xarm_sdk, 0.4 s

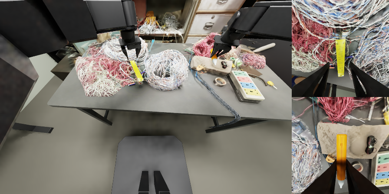R 669 -375 104, 12 -5 -99, -31 -95 1, 21. L 670 105 106, 1 1 -100, 34 -94 0, 53. Base. Camera 219 27 396, 51 1 -86, -1 -100 -1
right.set_servo_cartesian([668.5, -374.9, 103.6, 179.4, -7.5, -18.0])
right.set_gripper_position(177)
left.set_servo_cartesian([670.0, 105.2, 106.3, -179.9, -0.8, 19.7])
left.set_gripper_position(451)
base.move(0.0, 0.0, 0.0)

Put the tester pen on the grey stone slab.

right.set_servo_cartesian([692.1, -398.8, 76.9, 179.5, -7.6, -23.4])
right.set_gripper_position(133)
left.set_servo_cartesian([670.4, 104.5, 105.6, -180.1, -0.6, 19.8])
left.set_gripper_position(459)
